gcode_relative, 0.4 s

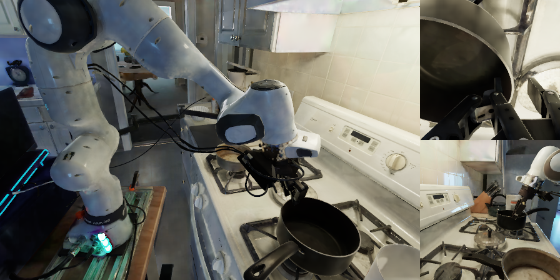R 571 -57 114, 35 2 -94, -28 96 -8, 35. Camera 322 -502 532, 2 88 -47, 100 -2 1

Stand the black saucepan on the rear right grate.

G91 G1 X3.6 Y0.3 Z-10.3 A0.0 B0.0 C0.0 S36.2
